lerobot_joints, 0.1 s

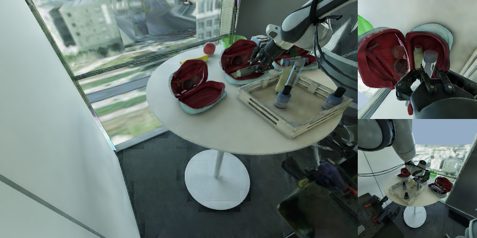R joints -46 51 38 -105 -3 166 -109, 718 -82 42, 42 32 -85, -91 9 -41, 34. Camera 146 562 500, 67 -26 -70, -43 -90 -8
{"j1.pos": -46.3, "j2.pos": 51.5, "j3.pos": 37.5, "j4.pos": -105.4, "j5.pos": -3.4, "j6.pos": 165.7, "j7.pos": -109.2, "grip.pos": 39}

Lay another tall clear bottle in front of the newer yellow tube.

{"j1.pos": -43.8, "j2.pos": 53.1, "j3.pos": 35.2, "j4.pos": -103.8, "j5.pos": -4.1, "j6.pos": 167.6, "j7.pos": -108.7, "grip.pos": 0}
